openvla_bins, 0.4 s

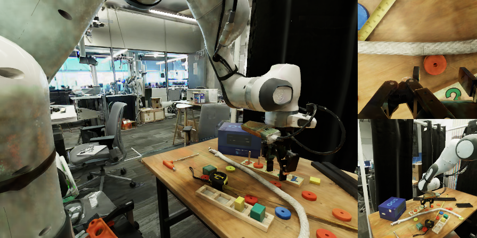R 320 181 584, 3 98 21, -19 -20 96, 53. Camera 355, -3 -98 -21

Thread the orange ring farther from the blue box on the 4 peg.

128 136 130 128 128 128 160
